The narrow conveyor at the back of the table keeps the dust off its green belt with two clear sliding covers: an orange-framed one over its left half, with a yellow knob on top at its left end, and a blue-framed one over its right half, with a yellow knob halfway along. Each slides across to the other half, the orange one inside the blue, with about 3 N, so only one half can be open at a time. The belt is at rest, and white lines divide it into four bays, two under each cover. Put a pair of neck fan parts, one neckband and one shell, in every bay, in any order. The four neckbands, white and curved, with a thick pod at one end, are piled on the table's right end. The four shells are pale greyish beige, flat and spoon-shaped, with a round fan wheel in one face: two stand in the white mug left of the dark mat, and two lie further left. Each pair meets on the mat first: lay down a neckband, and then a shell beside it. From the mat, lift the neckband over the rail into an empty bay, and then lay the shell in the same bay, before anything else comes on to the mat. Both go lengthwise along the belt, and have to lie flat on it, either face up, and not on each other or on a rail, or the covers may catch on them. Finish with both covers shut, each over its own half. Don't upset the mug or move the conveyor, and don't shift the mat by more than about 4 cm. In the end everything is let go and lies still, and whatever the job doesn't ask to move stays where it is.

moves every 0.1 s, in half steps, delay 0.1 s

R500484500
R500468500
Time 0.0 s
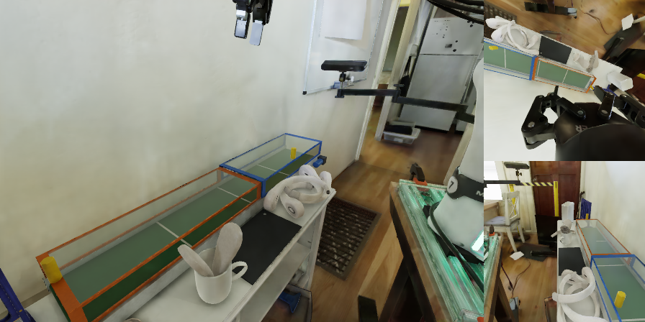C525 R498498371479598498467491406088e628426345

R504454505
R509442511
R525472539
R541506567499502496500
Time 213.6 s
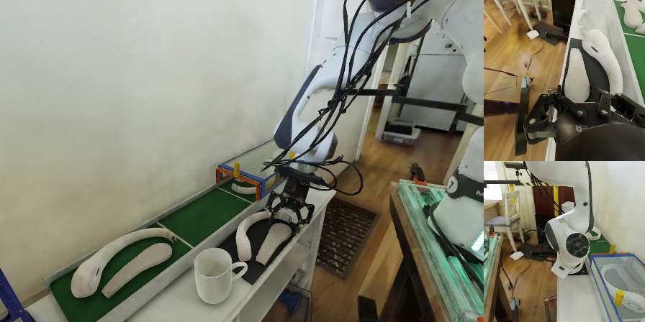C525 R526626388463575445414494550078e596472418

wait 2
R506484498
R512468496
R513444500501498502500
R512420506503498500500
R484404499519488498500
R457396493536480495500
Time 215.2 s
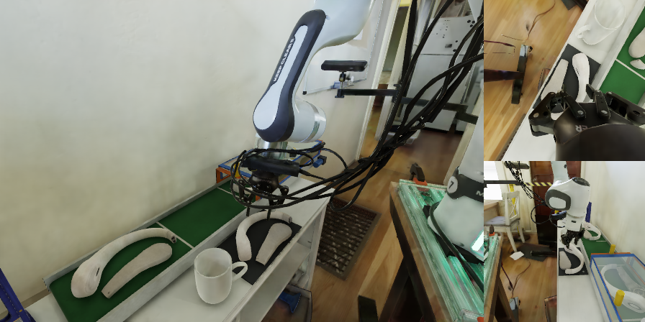C525 R507606381486597479402490516053e574449378

R441464475540470480500
R441480472531474481500
R448498475522482486500
R473524491513490490500
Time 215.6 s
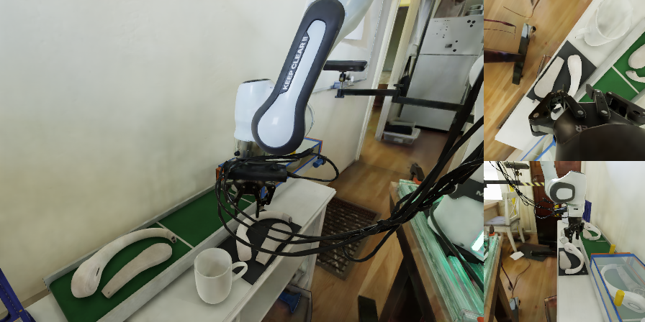C525 R498602377496600497400496500053e568447361

R494548512506496491500
R506548521502498493500
R507538520501500494500
R504524512
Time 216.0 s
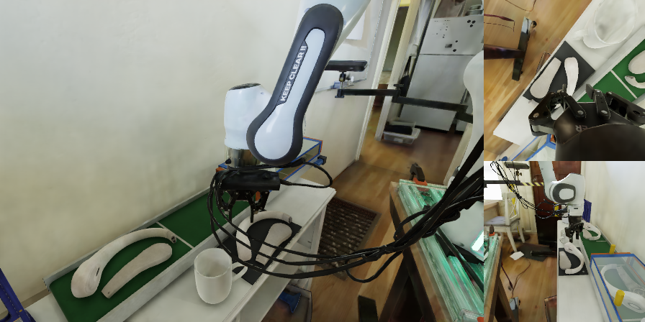C525 R496606376499600501400499498053e565450357

R500514507
R499508506
R501508504
R502508506
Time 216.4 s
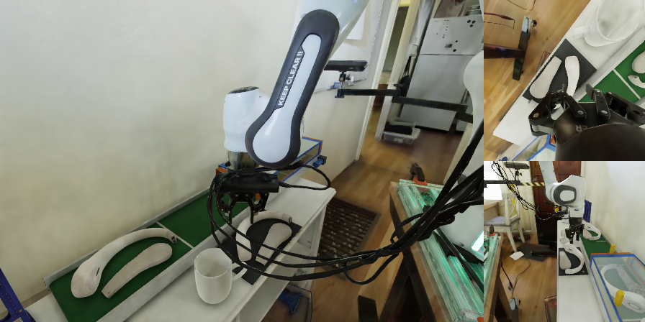C525 R496606376499600501400499498053e564451357

R504508505
R502506503
R500502503
R500500503
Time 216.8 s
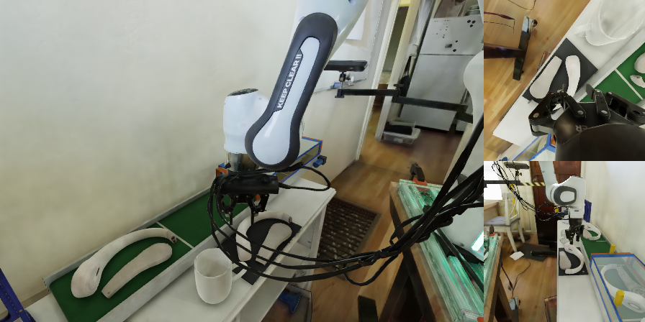C525 R496607377500600502400500498053e563451357

hold
hold
hold
R500498497
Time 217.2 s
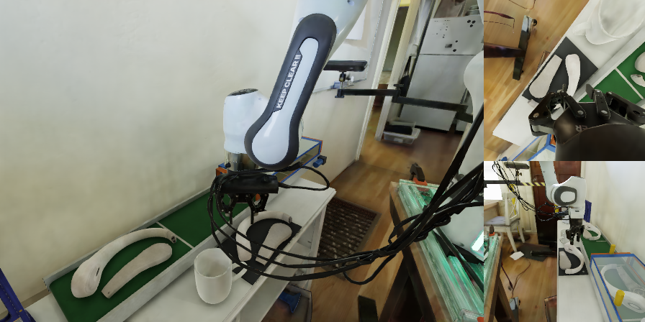C525 R496608378500600502400500498053e563451357

R501498494
R499498496
R500498497
hold
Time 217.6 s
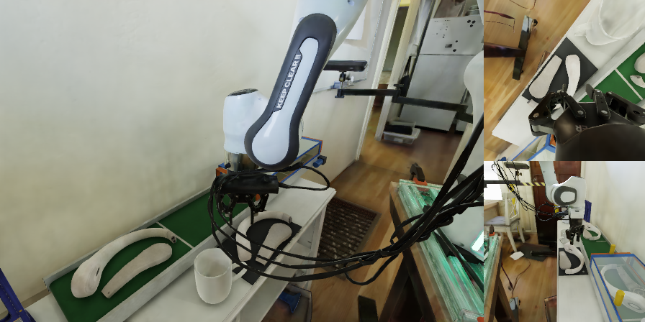C525 R496608377500600501400500497053e563452358

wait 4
R494524499500498500500
R487550500498496501500
R486572501
R488588504
R489584506
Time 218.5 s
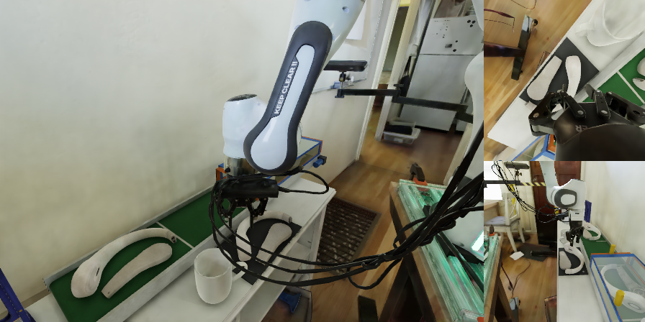C525 R496612377500600500400500495053e561454359

R490574503
R491550502
R493530500
R494516499
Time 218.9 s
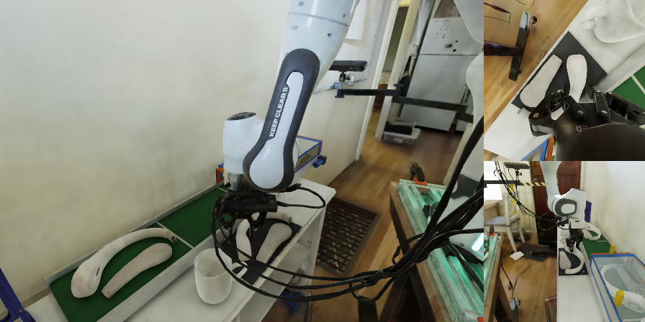C525 R496622377500600501400500494053e556461360

R497508500
R497506500
R500506500
R500506500501502502460
R500508500501502502460
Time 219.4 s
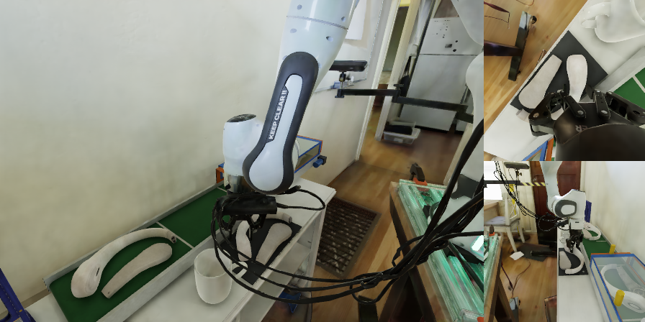C525 R496622377500600501400500494051e555462360

R502508499501502502460
R502508499501502502461
R502508499500500500471
R503508498500500500471
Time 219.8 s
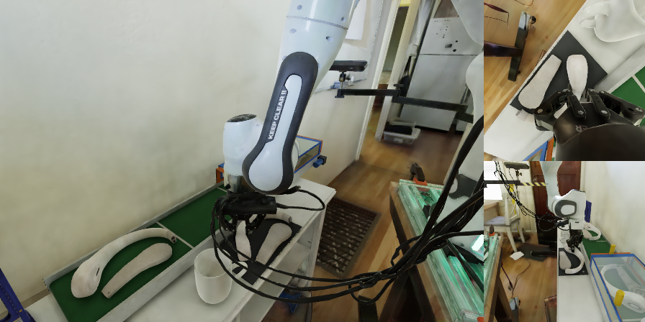C525 R495622377500600500400500495030e555462360

R509492496500500500471
R515478493
R516438495
R516398495
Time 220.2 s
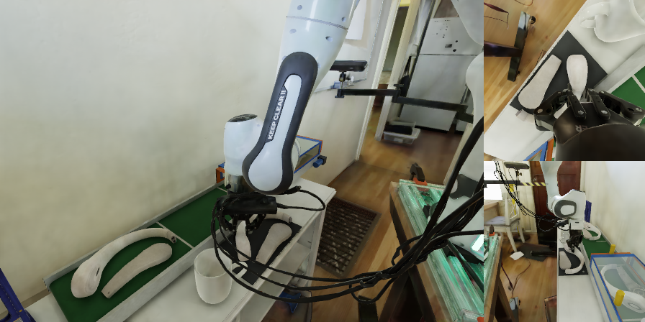C525 R496622377499600500400499495030e556461360

R512346496
R513306497
R488308504
R467328513
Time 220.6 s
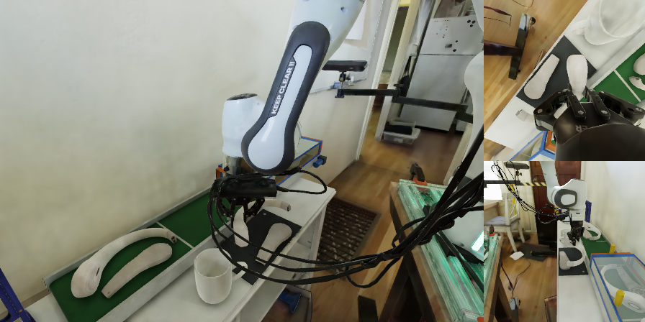C525 R493606378497600501400497495030e562453358

R428380538
R392428563501500494490
R359466583502500493490
R339492593504498492490
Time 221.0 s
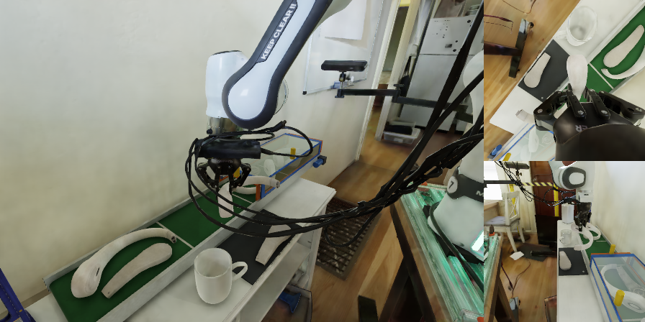C525 R482588381496600499400496495030e568447357

R336518595504498492490
R339534593504498492490
R373564574504498492490
R403586557502498493490
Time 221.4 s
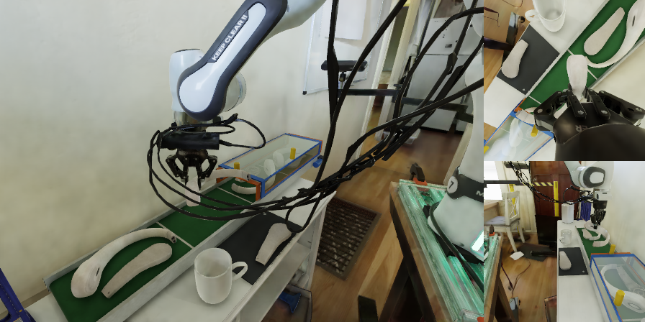C525 R460589392496600500400496495030e557459361

R444584535502498493490
R473572521501498492490
R487538515501500494490
R490506513
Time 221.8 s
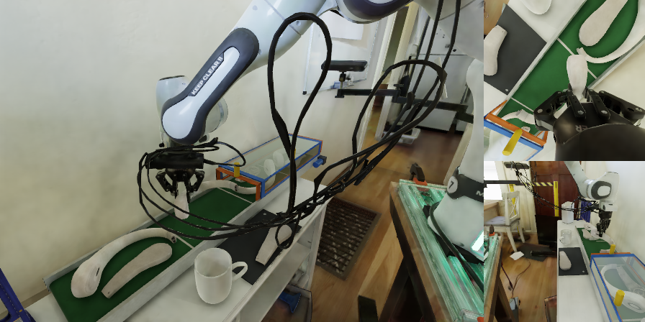C525 R452603396498600500400498494030e549474364

R490484513
R490474513
R494476512
R499478511
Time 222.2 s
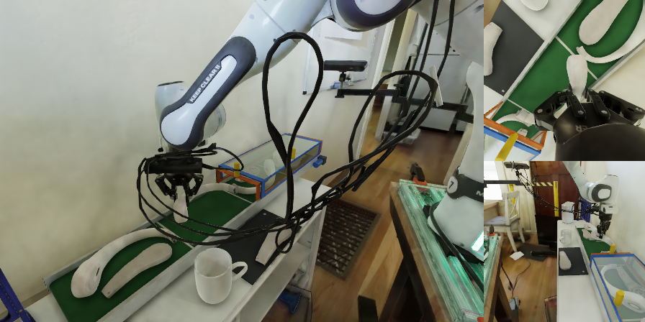C525 R451605396498600501400498494030e548477364

R502482509
R505486506
R504492502
R506494498
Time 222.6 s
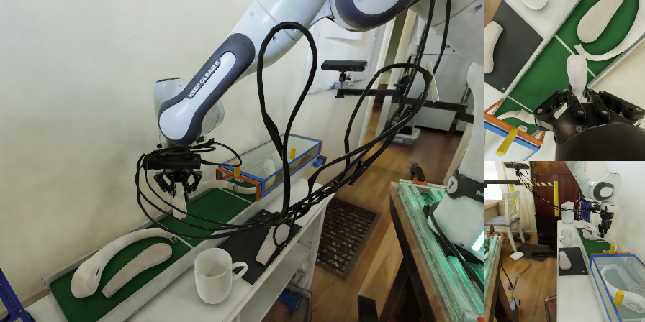C525 R450603398499600500400499494030e548477365

R505496496
R505498496
R503498498
R504498499
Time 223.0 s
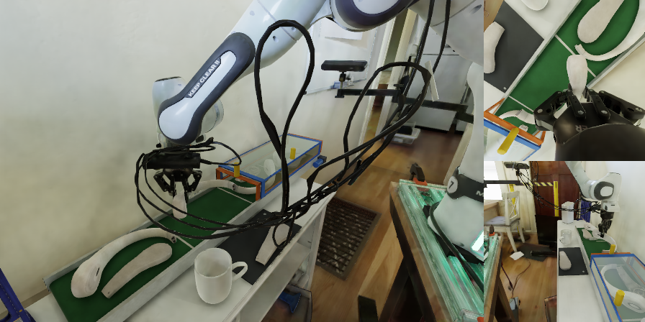C525 R450603398499600500400499494030e548476365

R504498499
R504500499
R504500499
R504500499
R504500499
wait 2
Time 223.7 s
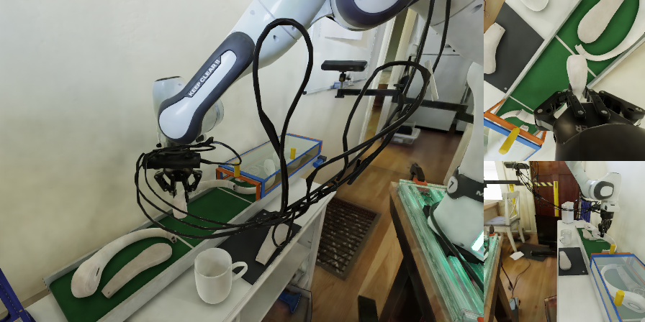C525 R451603398499600500400500495030e548476365

hold
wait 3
R499520506499500498490
R500540510
R495552514499500496490
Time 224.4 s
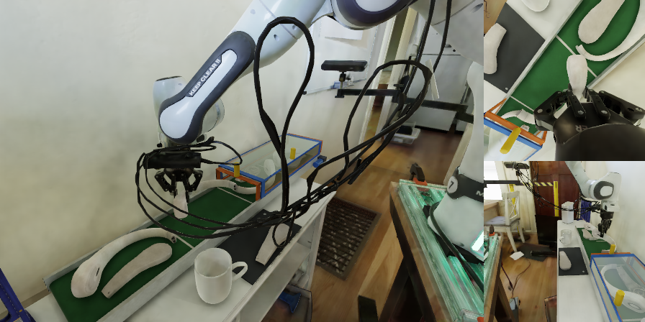C525 R451603397500600500400500495029e548476365

R489564519
R483564518
R479560519
R479544516
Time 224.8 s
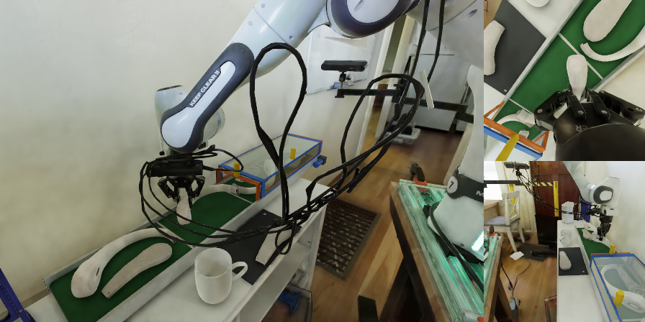C525 R453609398502600500400502495029e547479366

R481530512
R481518512
R483514511
R483512511
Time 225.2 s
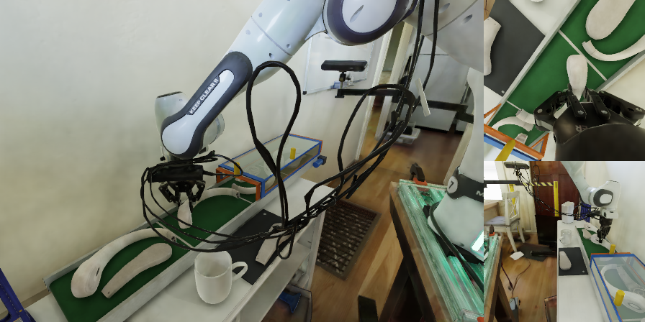C525 R453612398503600500400503495029e546482366

R484514509
R483514511500500503524
R483514511500500503524
R483514511500500503524
R484514509500500503516
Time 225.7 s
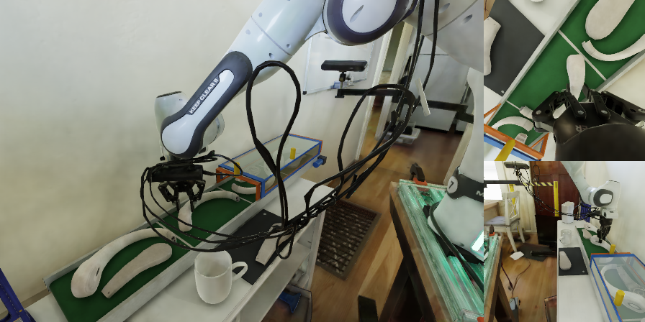C525 R453612398503600500400503495043e546482366

R487516510500500503506
R490516507
R492512503
R494506499
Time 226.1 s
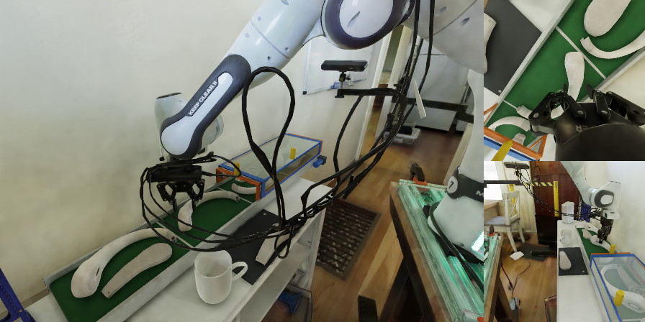C525 R452613400502600500400502495054e546484367

R495500496
R496498495
R498496497
hold
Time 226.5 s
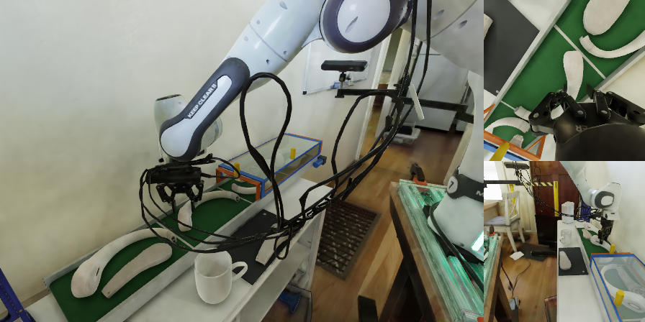C525 R451614400502600500400502495054e545485367

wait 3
R503498498
R503498498
R503498498
R503498498
R503498498
R504498499
R504498499
R504498499
R504498499
R504498499
R504498499
R502496499
R502496499
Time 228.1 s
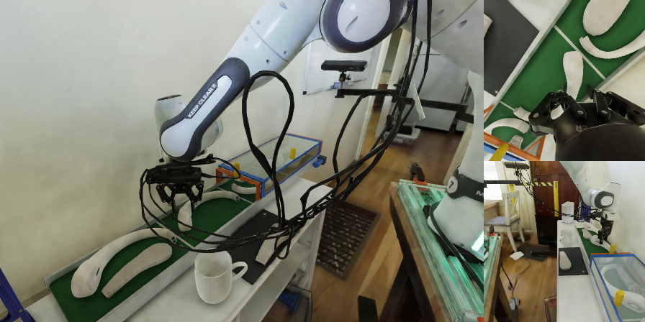C525 R451614399501600500400501495054e545485367

hold
hold
hold
hold
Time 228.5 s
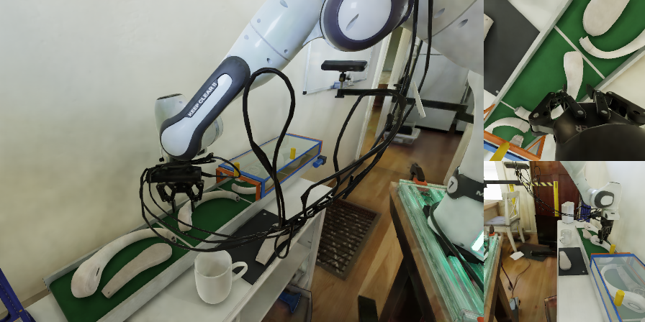C525 R451614399501600500400501495054e546484367

hold
R504486499
R509470498
R514444495
R518420494
R557418476503510498517
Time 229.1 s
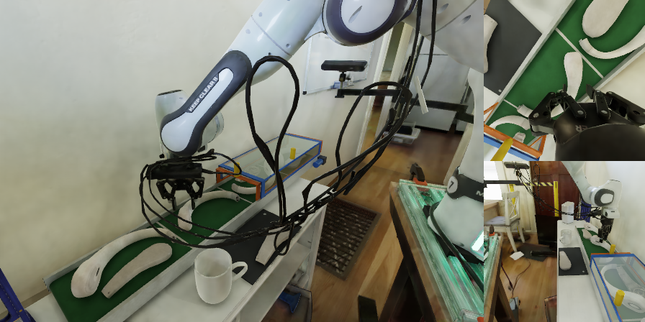C525 R452610399501600500400501495054e547481367

R598424460505520496517
R641444445509534496513
R670460436514546495500
R685474432515554496500
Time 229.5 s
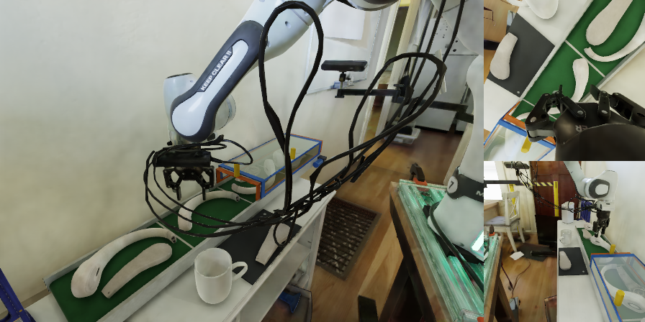C525 R462601395501600501400501503071e553467363

R689480431516558498500
R689484434517558499500
R685488436518558501500
R678496439517554502500
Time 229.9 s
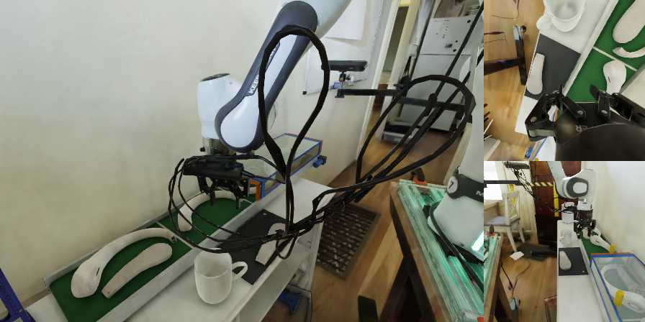C525 R489600384505600507405503530070e562452352

R667506442515548503500
R636524461514536505500
R604540478511526504500
R552548495508516504500
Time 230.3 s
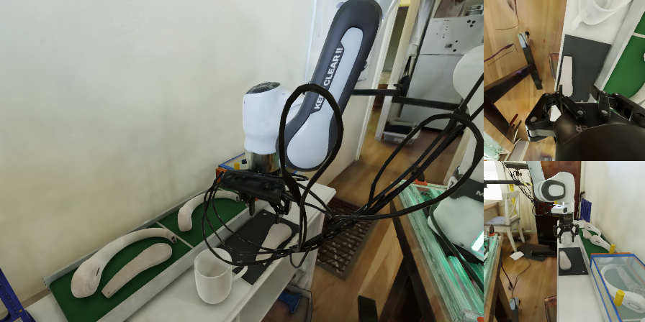C525 R514604375507599512413500549070e569445344

R511552504505512504500
R483540508504508505500
R472530509504506505500
R469518512502506503500
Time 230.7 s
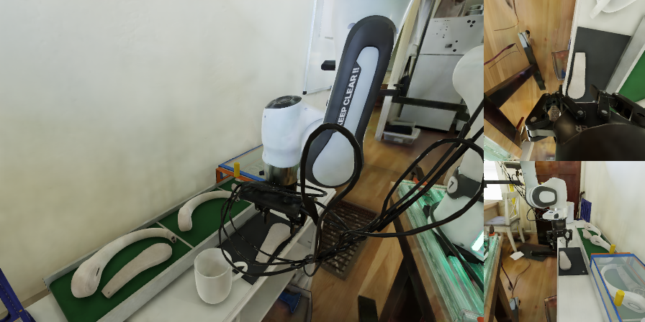C525 R522609373507599513415499552070e568446343

R467512510502506503500
R466508511502506503500
R466508511502506503500
R472508509
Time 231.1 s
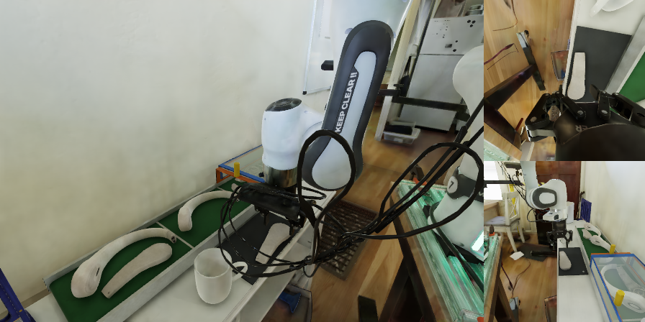C525 R521610374507599514415498553070e567448343

R482510506
R492508503
R500504500
hold
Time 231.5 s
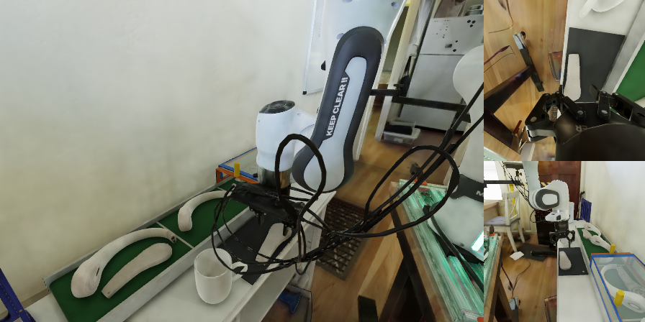C525 R518612375506599514416497555070e565449343

R503496498
R502494499
R502494499
R502494499
R502494499
R502494499
R502494499
R502494499
R498522501
R494550505500498503500
R496574508
R495592516
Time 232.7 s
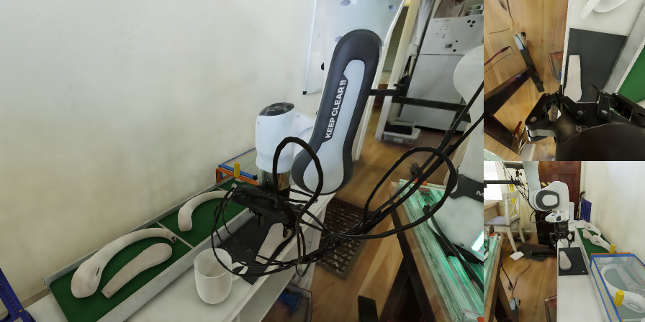C525 R518613374506599514417497555070e563451343

R497592520
R495584519
R495562514
R496540508
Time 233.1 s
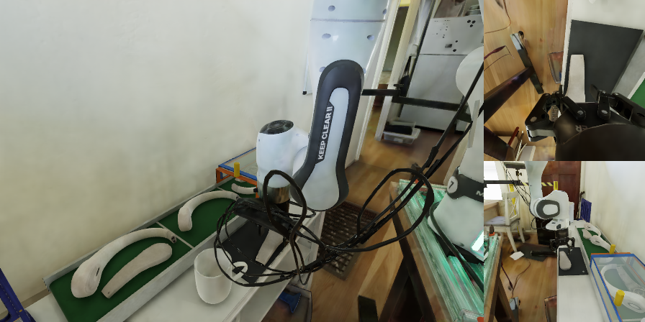C525 R519623376506599514417497556070e557458346

R496526505
R498518504
R499514506
R501514504
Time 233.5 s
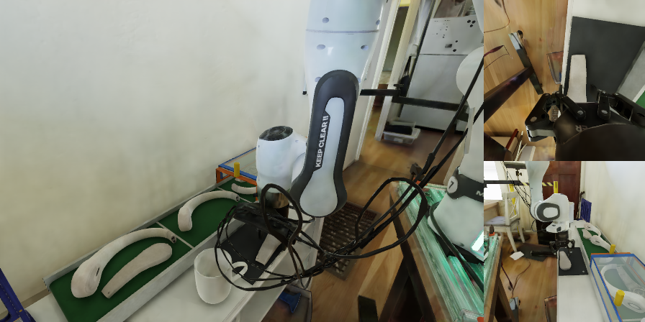C525 R519625376506599514417497556070e555460346

R502514506502496503460
R502516506502496503460
R504516505502496503460
R505516506501496502460
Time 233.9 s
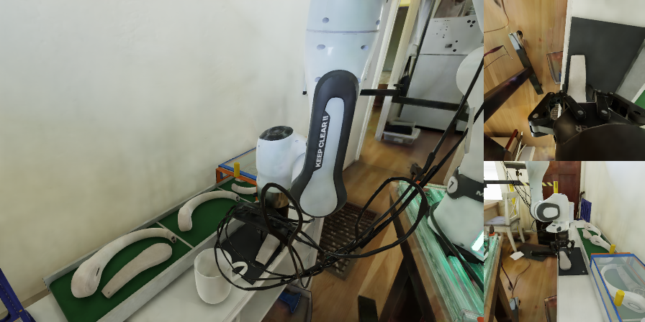C525 R518625376506599514417497556046e555460346

R506516505501496502460
R506516505501496502460
R512500503501496502460
R518486501502498499460
